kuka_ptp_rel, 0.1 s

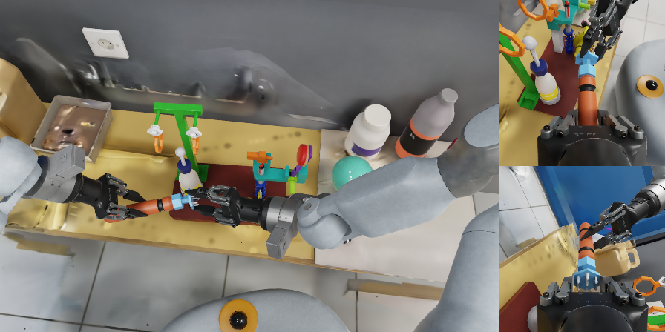R joints -150 -49 65 114 8 -3 37, 438 45 187, 48 83 -27, 41 6 91, 42. L joints -3 -29 44 -96 -29 26 71, 444 152 184, -6 -56 -83, -100 3 4, 32. Camera 84 -4 991, 45 -10 -89, -23 -97 0

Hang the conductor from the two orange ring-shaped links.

R: PTP_REL {A1 -0.08, A2 -0.06, A3 0.04, A4 0.04, A5 -0.02, A6 -0.09, A7 0.03}
R: GRIP(53.4)
L: PTP_REL {A1 -0.02, A2 0.09, A3 0.01, A4 0.01, A5 0.08, A6 0.04, A7 -0.02}
L: GRIP(0.0)
